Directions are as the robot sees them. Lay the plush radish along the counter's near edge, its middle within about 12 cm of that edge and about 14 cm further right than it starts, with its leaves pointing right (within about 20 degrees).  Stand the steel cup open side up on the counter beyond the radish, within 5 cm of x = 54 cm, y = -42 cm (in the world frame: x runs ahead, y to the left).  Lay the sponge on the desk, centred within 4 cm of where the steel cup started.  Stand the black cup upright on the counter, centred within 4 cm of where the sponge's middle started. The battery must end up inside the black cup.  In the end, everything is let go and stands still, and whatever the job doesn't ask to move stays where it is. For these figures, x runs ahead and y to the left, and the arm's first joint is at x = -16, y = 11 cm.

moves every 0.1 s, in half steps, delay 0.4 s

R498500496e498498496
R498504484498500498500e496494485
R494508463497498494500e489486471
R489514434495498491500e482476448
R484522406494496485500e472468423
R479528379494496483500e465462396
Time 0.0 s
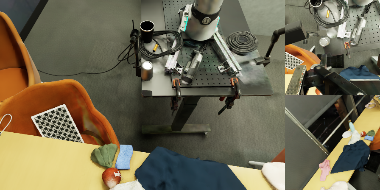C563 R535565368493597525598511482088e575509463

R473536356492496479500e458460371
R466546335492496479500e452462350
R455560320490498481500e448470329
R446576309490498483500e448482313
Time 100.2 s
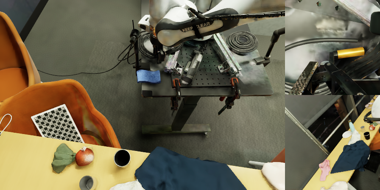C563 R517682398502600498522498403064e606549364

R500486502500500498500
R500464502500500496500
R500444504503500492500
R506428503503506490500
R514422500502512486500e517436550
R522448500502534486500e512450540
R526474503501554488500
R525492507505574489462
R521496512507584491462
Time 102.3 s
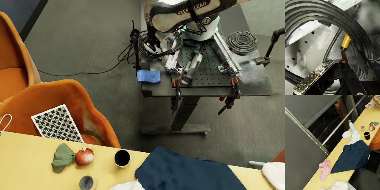C563 R515670403507600499423505436026e603540368

R514494498501514492500
R515496496501510492500
R515496496499508492500
R515496496499506492500
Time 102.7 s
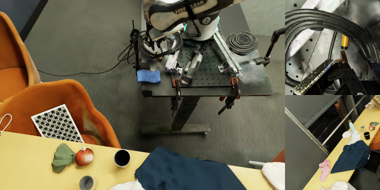C563 R514670404508600499410507458026e601539367

R511496495501504494500
R506496497
R502498496
R500498496
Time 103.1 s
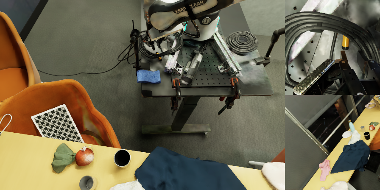C563 R515670404509600498408508462026e601539367

R498498496
hold
hold
hold
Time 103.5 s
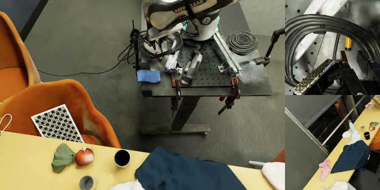C563 R516670404512599498407510464026e601539368

hold
hold
hold
hold
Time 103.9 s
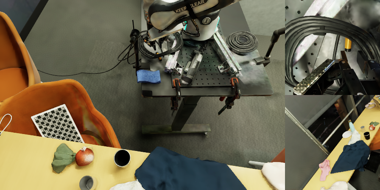C563 R516669404512599498407510464026e601539368

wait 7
R498506502
R500512502500500502500
R500528500500498504500
R502544498
R502554496496498504500
R500556496492498501500
R496548498492498501500
R494542497492500501500
R494534495492500501500
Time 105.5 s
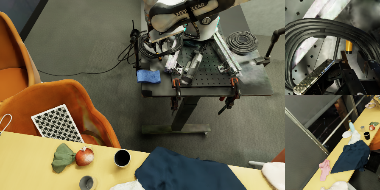C563 R517671403511599498407510464026e601540367

R496528496492498501500e462504484
R498522496494498501500e471500491
R500518496
R500514496
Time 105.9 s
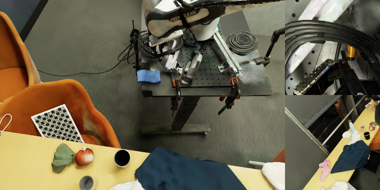C563 R517678403512599496407510464026e596543363

R502512496
R502510496
R502510498
R500508498498498502474
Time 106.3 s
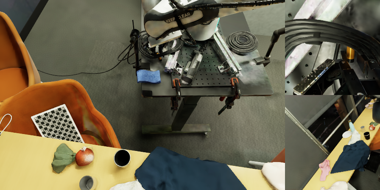C563 R517680403513599494407510464026e592543361

R500504500498498502474
R498502500500500502477
R498500500500500502486
R500500498500500502486
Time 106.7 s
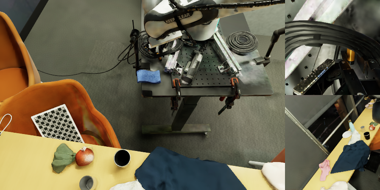C563 R517681402512599493407509464024e592544361

R502500498500500500486
hold
R504500498
R504500498
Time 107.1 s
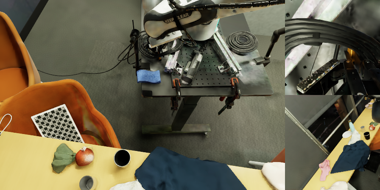C563 R517681403511599493407508463014e591544361

R504500498
R502498504
R499496510
R495490524
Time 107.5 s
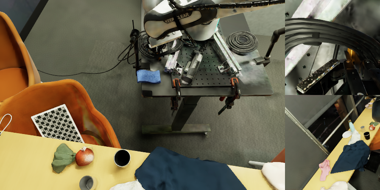C563 R517681403511599493407508463014e591543361

R490484539
R487470545504500500490
R485456545510498503490e506480515
R486452537510498503490e524478521
R493454525510498503490
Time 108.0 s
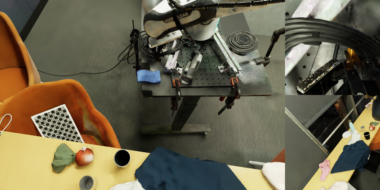C563 R517681403511599493407508463014e590543361

R502464516508500501490
R505474511506500501490
R507482507
R505484507
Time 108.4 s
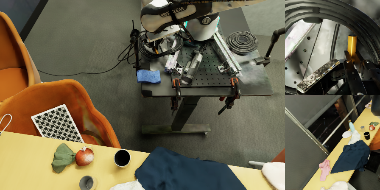C563 R514678409510599496407507463013e589542361

R503486506
R504486504
R502488502
R504492500
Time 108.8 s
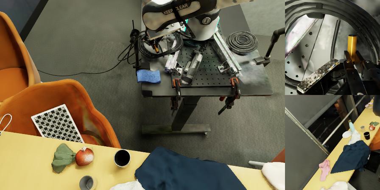C563 R514675410509600498408507462013e591541363

R504496500
hold
hold
hold
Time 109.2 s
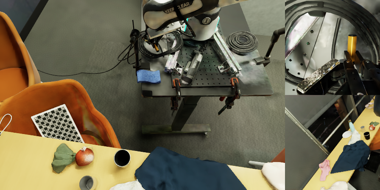C563 R514674411508600499407507463013e593540363

hold
hold
R496502500502496500490
R494504501506494503490
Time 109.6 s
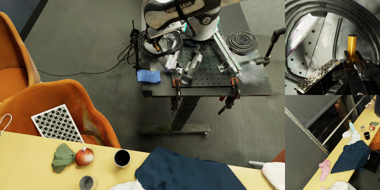C563 R514673411508600499407508463014e594540364

R485506506515480508490
R477510512523468515490
R466510516536450522490
R458508520545438527490
R448498514551426532490
R443486510553420534490
R441472491549416533490e630584544
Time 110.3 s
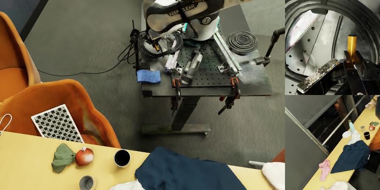C563 R514673411507600503409507459014e595540364

R442460476543416531490e619572555
R451456452531426526490
R461456435522434519490
R474464423511446513490
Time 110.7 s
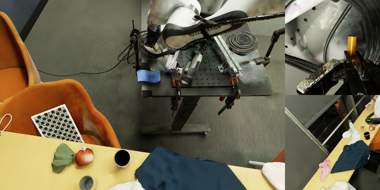C563 R509673411489596525429510431014e610547368

R482472411501456510490
R484478404495464506490
R487482400492470503490
R483486398490474503490
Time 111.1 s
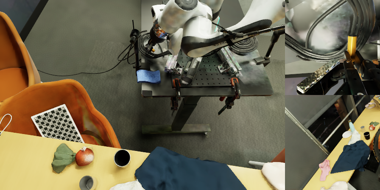C563 R505668403468590530456514411013e625552378

R479490395490478503490
R476494393490478503490
R470498390492480503490
R462502391494480503490
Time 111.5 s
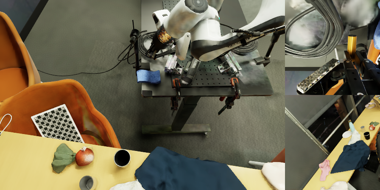C563 R505665390462590522470511405013e629551383

R454506390496480504490
R444512385498478504490e461536433
R439518379500476502490e456544427
R434530368502472502490
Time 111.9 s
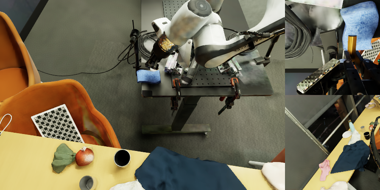C563 R504664372461591511480504402013e628550383

R431542358504470500490
R430558349506466499490
R428572345508464497490
R429586341511460495490
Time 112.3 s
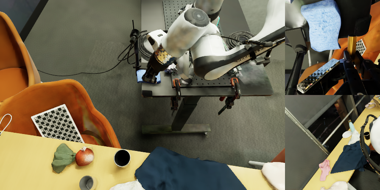C563 R500665354461592504489499401013e624552376

R427596339513458495490
R429604339515456494490
R431612340515454494490
R438614352513454491490
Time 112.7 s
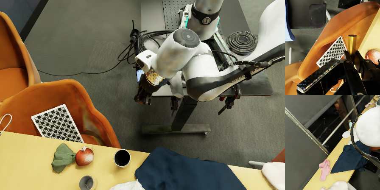C563 R491667330462592496504497400013e614557366

R445616363511456491490
R456614389511460491490
R466610408511464491490
R479600435509472493490
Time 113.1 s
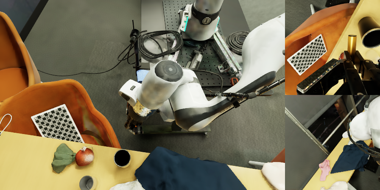C563 R483673307464593491521499402013e603566356

R489592455509478493490
R496582477509484493490e447538488
R503574492509486493490e457524491
R506566505507490493490
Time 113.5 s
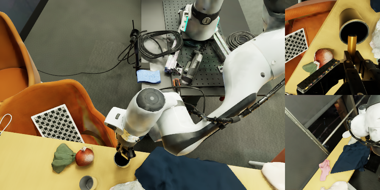C563 R475681287468594486539499408013e589576350

R507558509505494494490
R509554513505494494490
R513554513505494494490
R512554515505496494490
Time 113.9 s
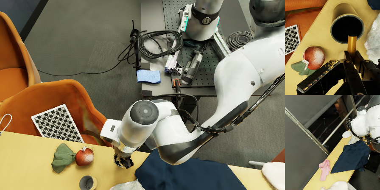C563 R473686279470594485546501411013e583580348

R508546515504496496490
R501530510
R497514506
R496504502
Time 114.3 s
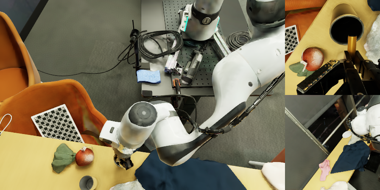C563 R473687279470594485547501412013e581581348

hold
hold
hold
hold
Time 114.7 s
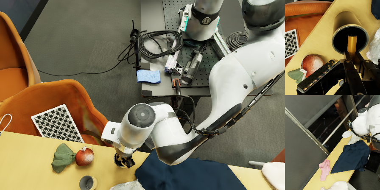C563 R474693281473595486548501412013e580582348

hold
R500494502
R500488500502504502490
R502474502504508504490
R503460506505512507490
R515452514507514509490
R524448523507514507490
R524468523504504502490e533470508
R518488520500496496490e512470503
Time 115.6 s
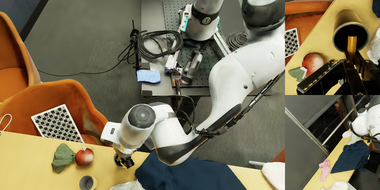C563 R473692281471595487548502412013e580582348

R507514513497494492490
R498528502495492487490
R501534494491494487490
R502534484489496487490
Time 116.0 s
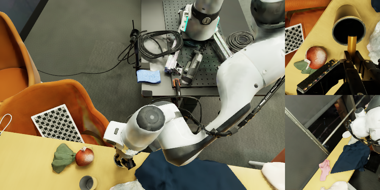C563 R474686280466594490546507411013e584581348

R504522482489498489490
R508512483491500491490
R510510485493500493490
R511512487492500495490
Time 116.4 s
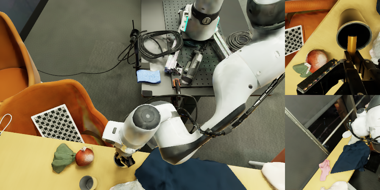C563 R473691282469594489549506413013e582582348

R511524489494500495490
R509534491494500495490
R505544492494500497490e474510497
R501550494494502497490e472516497
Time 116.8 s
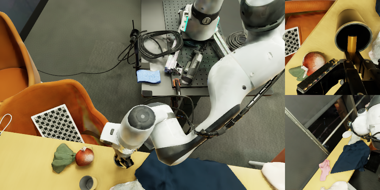C563 R472693281471595488550504413013e579582348

R501550494
R499544494
R499536494
R501532492
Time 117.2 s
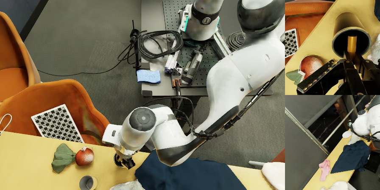C563 R474697281472595487550503413013e578584347

R503528492
R503526492e478502500
R503522492e476498499
R503520494
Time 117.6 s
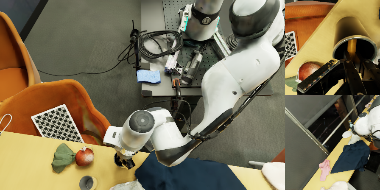C563 R473703281472595487550502413013e575586347

R503512494
R503506494
R505504494
R504504496
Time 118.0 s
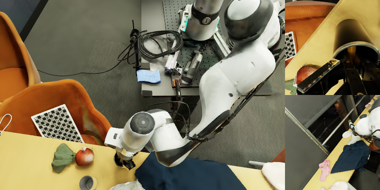C563 R473707281472595486550502414013e573588347

R504504498e484486498
R504504498e486486498
R506502499498502496514
R508498497498504496507
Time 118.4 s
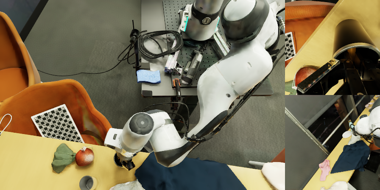C563 R473708280472595485550502413013e572589347

R508496497498504496507
R508496499
R506496501
R504498502
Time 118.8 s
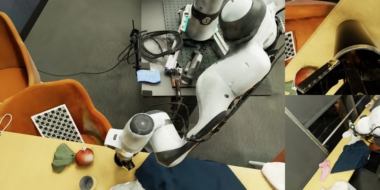C563 R472709280471595486551502414013e571589347

R502500504
R501500506
R499500506
R499500506
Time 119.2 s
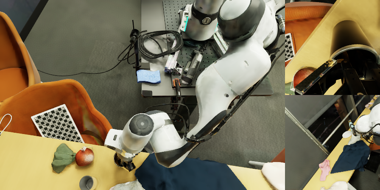C563 R473709279473595485549501413020e570587347

R499500506
hold
hold
hold
hold
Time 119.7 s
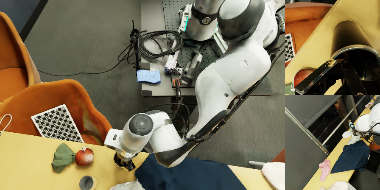C563 R473709280473595485549501413020e570587347

hold
R502496500
R502494500
R502488500
R500482500
R498476500
R498470502
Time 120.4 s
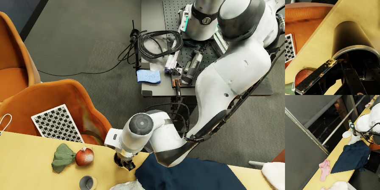C563 R473709280473595486549501413020e570587347

R496464502e502468500
R496460504e504468500
R496456504
R498454504
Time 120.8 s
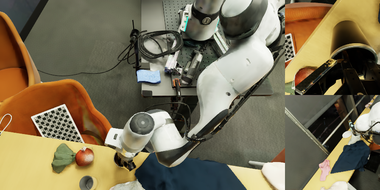C563 R474707280473595485549500413020e571586347

R500444504
R501434506
R503418506502498498540
R507404509502498496540
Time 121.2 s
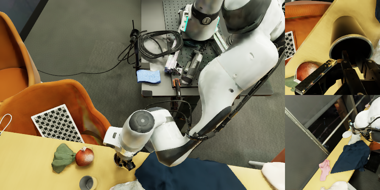C563 R474702280473595485549500413020e571581347

R511400509502498496540
R513400511503500494540
R513418511503500494540
R511436511503500494536
